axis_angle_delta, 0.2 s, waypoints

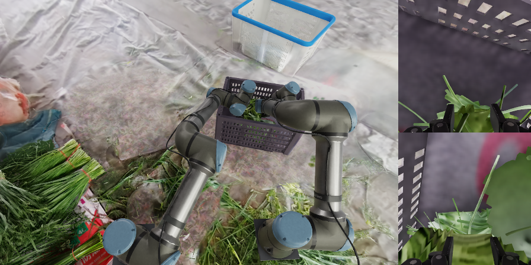R 769 -388 96, 18 39 -90, -98 -3 -21, 45. L 757 -249 102, 20 6 -98, 98 2 20, 44. Camera -144 24 1237, 56 -1 -83, -4 -100 -1

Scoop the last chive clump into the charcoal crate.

right position: -0.6 -0.2 2.9; rotation: 0.02 0.08 -1.00 0.6; gripper: 5.1
left position: -0.3 0.2 2.7; rotation: 0.38 -0.47 0.80 0.1; gripper: 4.6
